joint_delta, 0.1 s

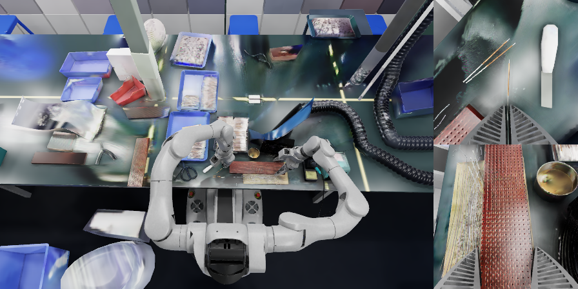R joints -44 -78 -52 -98 18 -12 73, 450 -300 26, 1 43 -90, 100 -3 0, 76. L joints -21 3 131 -73 41 -57 -16, 465 0 14, 0 0 -100, 73 69 0, 3. Camera -110 17 1393, 46 2 -89, 1 -100 -2

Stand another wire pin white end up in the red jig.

R500500500500500500500496 L499501501496507501501497
